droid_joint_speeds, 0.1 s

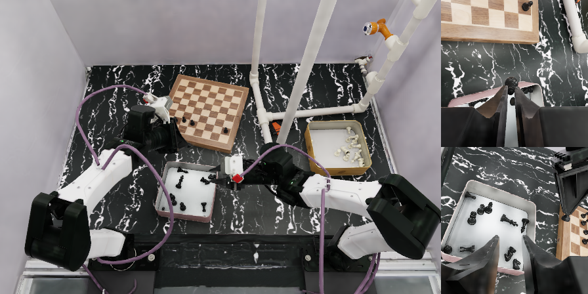R joints 51 79 32 34 -34 -29, 190 50 170, 8 98 -20, 93 0 37, 25. L joints -16 73 45 -11 19 -19, 311 144 143, 61 -52 -60, -27 -85 46, 8. Camera -188 22 969, 51 1 -86, 1 -100 -1

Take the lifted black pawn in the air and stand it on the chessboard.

[0.14, -0.30, 0.09, -0.64, 0.28, 0.14, 0.73, -0.14, 0.55, 0.63, -0.31, -0.26, 0.16, 1.00]
